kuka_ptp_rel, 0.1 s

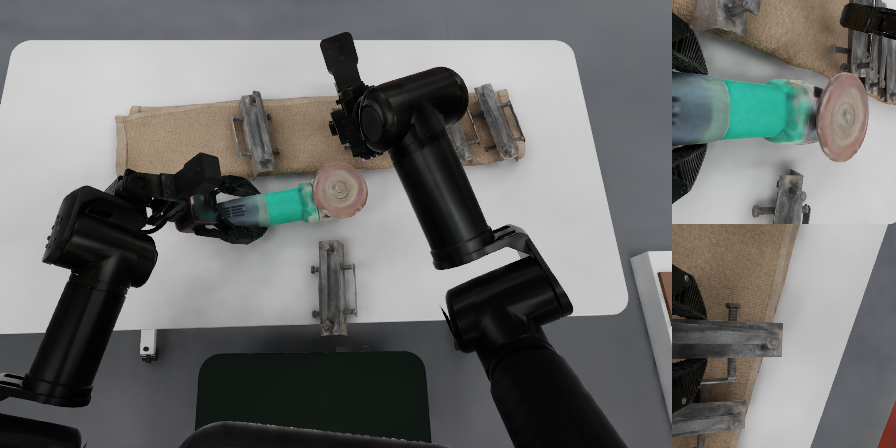R joints -48 0 26 -69 -36 78 -32, 619 -81 60, 51 -4 -86, 26 -94 20, 34. L joints -13 23 -17 -94 -18 22 -72, 446 92 22, 15 -71 -69, -98 -20 0, 59. Camera 152 -2 858, 31 -5 -95, -1 -100 4

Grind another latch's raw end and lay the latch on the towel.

R: PTP_REL {A1 -0.87, A2 0.04, A3 0.78, A4 2.02, A5 -0.68, A6 -1.02, A7 0.17}
R: GRIP(0.0)
L: GRIP(17.7)
